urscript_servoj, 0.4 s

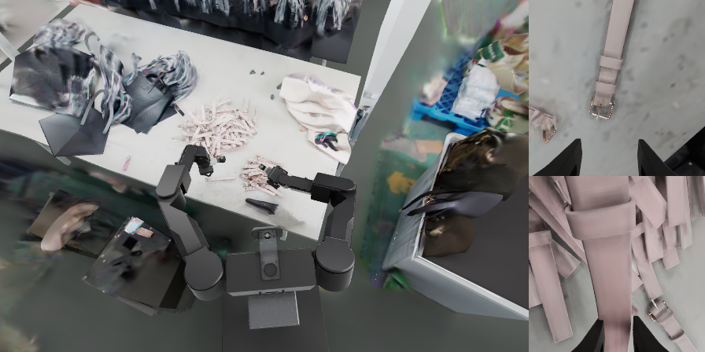R joints -63 22 88 -84 -49 -19 80, 505 -85 83, 32 -15 -94, 70 -63 34, 18. L joints 76 -27 -91 37 56 -66 -54, 569 280 103, 0 -1 -100, -98 -19 0, 36. Camera -139 9 1354, 47 -1 -88, -7 -100 -2
servoj([-1.1059, 0.3778, 1.5388, -1.4659, -0.8484, -0.3300, 1.3961]) # right
rq_move(210) # right
servoj([1.3347, -0.4762, -1.5841, 0.6403, 0.9687, -1.1480, -0.9512]) # left
rq_move(164) # left

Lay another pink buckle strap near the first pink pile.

servoj([-1.1254, 0.4496, 1.5394, -1.4760, -0.9240, -0.1890, 1.4013]) # right
rq_move(224) # right
rq_move(163) # left
